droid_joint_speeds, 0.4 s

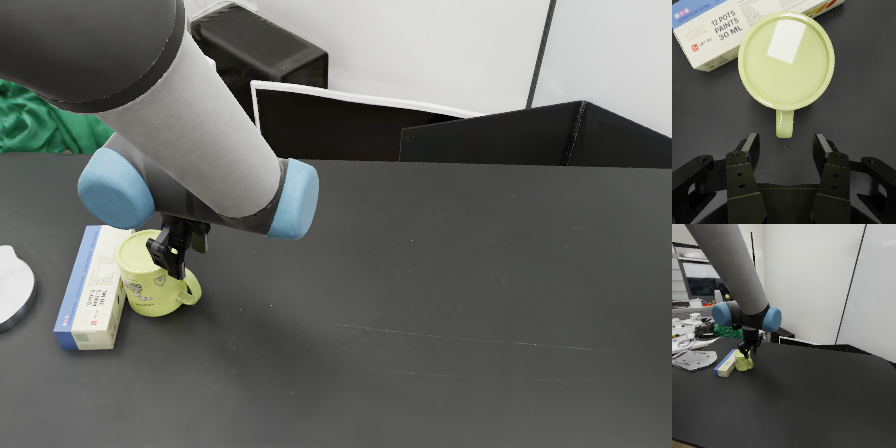R joints -194 -57 115 -148 -83 -81, 568 23 119, 5 11 -99, 92 -39 0, 45. Camera -76 -201 821, 71 3 -70, 4 -100 0

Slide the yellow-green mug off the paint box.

[0.07, 0.02, -0.05, 0.04, -0.12, 0.08, 0.47]
